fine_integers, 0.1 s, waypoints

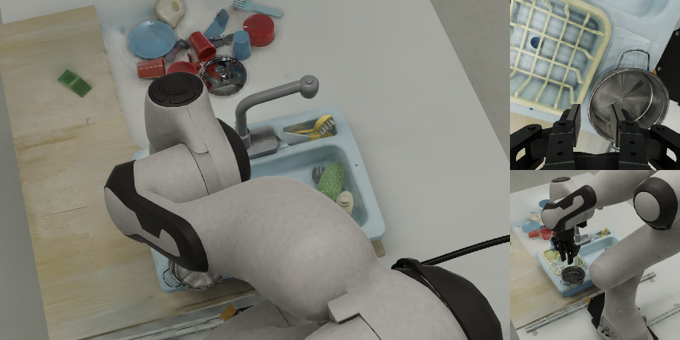R 261 81 184, -10 5 -99, -93 -36 8, 28. Camera -243 109 1294, 45 -12 -88, -26 -96 0
26119,8073,18372,25748,-17664,-1775,2809

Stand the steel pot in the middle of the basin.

25908,9487,17819,25506,-17922,-2185,2791
